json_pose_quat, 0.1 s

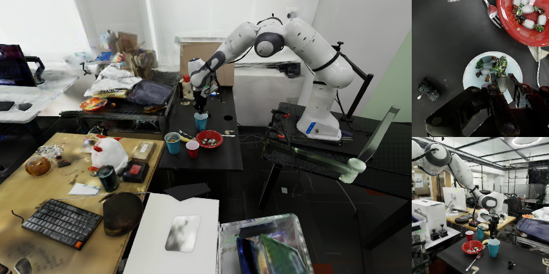R 660 -22 155, -14 3 -99, 25 97 -1, 16. Camera 201 1063 926, 28 -71 -64, -93 -37 0
{"arm": {"position": [0.660, -0.022, 0.155], "rotation": [0.071, -0.125, -0.990, -0.006], "gripper": 0.016}}

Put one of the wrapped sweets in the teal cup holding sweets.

{"arm": {"position": [0.671, -0.028, 0.131], "rotation": [0.084, -0.130, -0.988, -0.013], "gripper": 0.000}}
